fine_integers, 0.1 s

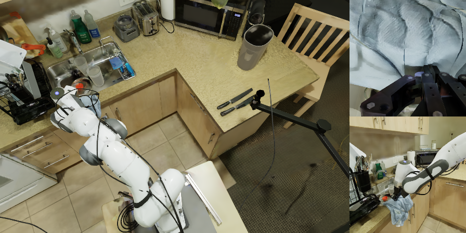R 784 315 31, 34 4 -94, -12 99 0, 6. Camera -143 -4 1306, 42 -18 -89, -39 -92 0
78357,31504,3108,-1703,27843,320,593

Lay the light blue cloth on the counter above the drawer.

75423,30904,9130,-1743,27916,226,0
